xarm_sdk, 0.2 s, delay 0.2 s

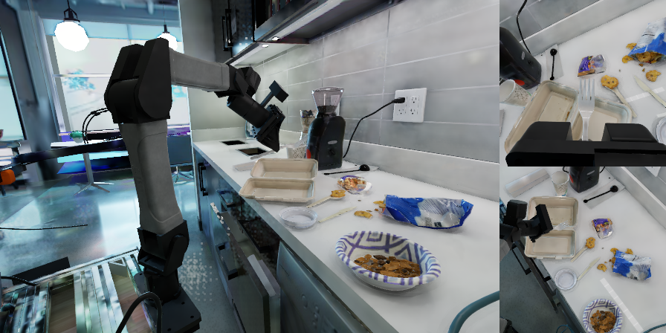R 395 102 159, 76 -21 -61, -48 -81 -32, 7. Camera -103 -444 283, 58 78 -23, 80 -60 -4
arm.set_servo_cartesian([395.5, 101.8, 159.4, -152.0, -46.4, -51.9])
arm.set_gripper_position(86)

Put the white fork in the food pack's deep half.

arm.set_servo_cartesian([437.3, 134.8, 151.9, -152.3, -44.6, -58.3])
arm.set_gripper_position(0)
